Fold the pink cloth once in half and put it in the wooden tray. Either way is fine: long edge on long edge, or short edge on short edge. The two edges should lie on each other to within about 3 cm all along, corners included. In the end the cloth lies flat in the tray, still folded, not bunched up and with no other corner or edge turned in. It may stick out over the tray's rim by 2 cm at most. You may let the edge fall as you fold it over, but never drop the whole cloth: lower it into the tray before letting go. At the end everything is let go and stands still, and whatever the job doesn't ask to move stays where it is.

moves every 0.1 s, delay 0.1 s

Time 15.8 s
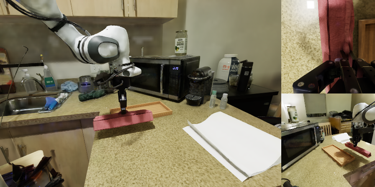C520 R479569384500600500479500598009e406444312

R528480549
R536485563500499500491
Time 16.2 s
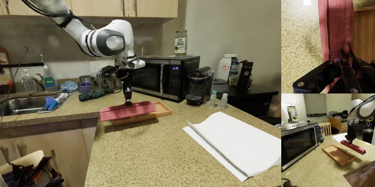C520 R486562398501600502476498597009e412446318

R545510574497499500491
R537524561497499500491
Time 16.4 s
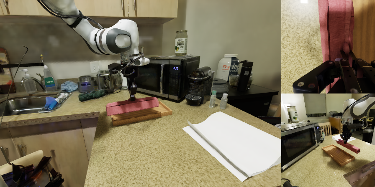C520 R491562408500600503474497596009e419449324

R528534549497500499491
R517541536496501499491
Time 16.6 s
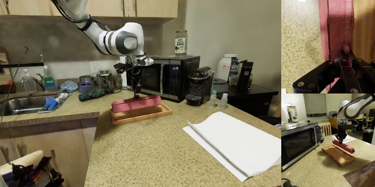C520 R494566416499600503472497596009e425452329

R510541528496502498491
R506537528497502497491
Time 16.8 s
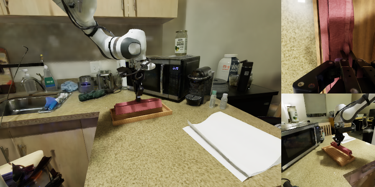C520 R495572419497600501472498596009e429456333

R504533529499502496491
R503530530499502496491
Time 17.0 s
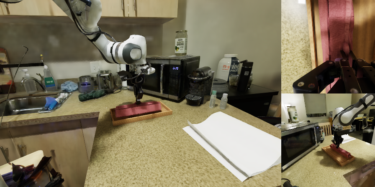C520 R494577422496600501472498596009e431458336

R503529529499502496491
R504525527499502496491
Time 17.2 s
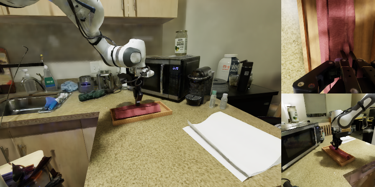C520 R493580425496600501472498596009e433460338

R505521525499502496491
R507516518499503495491
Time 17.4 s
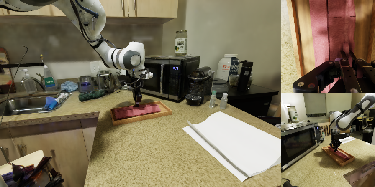C520 R492583428496600501472498596009e434462340

R509511513499503495491
R509507509499502495491
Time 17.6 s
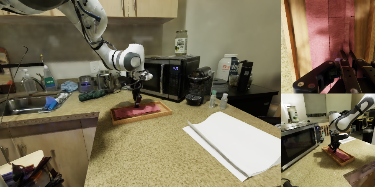C520 R492584429496600501472498596009e435463342

R509505508499502495491
R508505507499502496491
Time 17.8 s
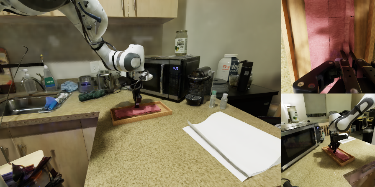C520 R492584429496600501472498596009e435463342

R508505507499502496491
R506505506499502496491
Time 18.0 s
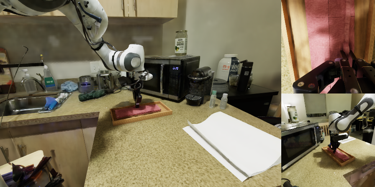C520 R493584430498600500473499596009e435464342

R505504504
R504503502
